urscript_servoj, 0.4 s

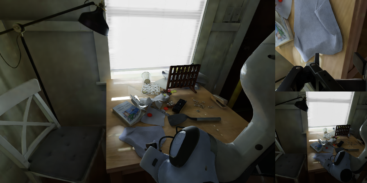R joints 12 31 24 -125 -94 130 51, 537 254 59, 63 -33 -71, -62 34 -71, 64. Camera 354 530 591, 58 -62 -52, -72 -70 3
servoj([0.2171, 0.5346, 0.4203, -2.1787, -1.6391, 2.2689, 0.8897])
rq_move(71)

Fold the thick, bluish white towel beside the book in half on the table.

servoj([0.2171, 0.6089, 0.3884, -2.1409, -1.7083, 2.2767, 0.9308])
rq_move(73)
